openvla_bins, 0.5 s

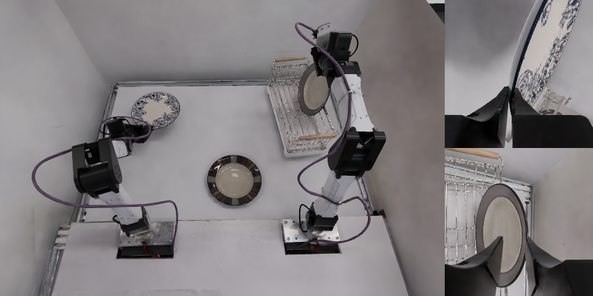R 384 -313 912, 18 -50 85, 91 -24 -33, 28. L -318 -90 1058, 13 -43 89, 8 -89 -44, 5. Camera 976, 0 -48 -87

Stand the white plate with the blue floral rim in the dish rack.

100 136 121 124 115 134 83 169 131 103 129 132 133 0
